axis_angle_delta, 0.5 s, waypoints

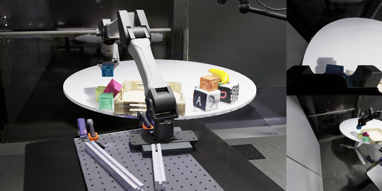R 619 133 116, 76 3 -64, 4 -100 -1, 47. Camera -850 197 493, 93 -15 -33, -16 -99 0

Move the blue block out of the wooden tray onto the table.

position: 1.4 1.4 -7.9; rotation: -0.36 0.80 0.48 2.1; gripper: 3.3
